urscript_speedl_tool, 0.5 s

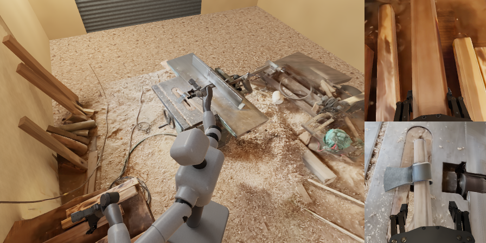R 84 1235 1340, -37 70 61, 77 -14 63, 72. L -516 1204 263, -62 71 -33, -47 0 88, 53. Camera 1327, 0 77 64, 100 0 0

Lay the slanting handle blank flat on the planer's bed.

speedl(in_tool([-0.001, -0.001, 0.000, 0.00, 0.00, 0.00]), a=5) # right
rq_move(0) # right
speedl(in_tool([0.015, 0.002, 0.002, -0.02, 0.03, 0.00]), a=5) # left
rq_move(212) # left
